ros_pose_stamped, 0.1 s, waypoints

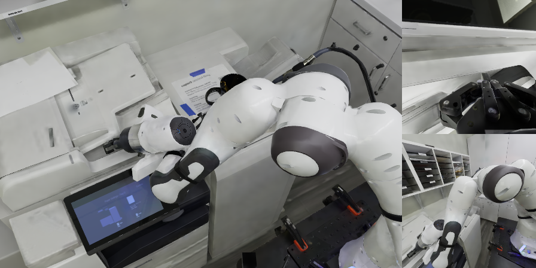R 654 442 44, 63 41 -66, -24 91 33, 0. Camera -8 529 955, 49 -30 -82, -53 -85 0
pose: {position: {x: 0.6536, y: 0.4421, z: 0.0441}, orientation: {x: -0.051, y: 0.910, z: 0.203, w: 0.357}}
gripper: {position: 0.0002}

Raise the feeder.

pose: {position: {x: 0.6634, y: 0.4418, z: 0.0747}, orientation: {x: -0.053, y: 0.917, z: 0.202, w: 0.339}}
gripper: {position: 0.0006}
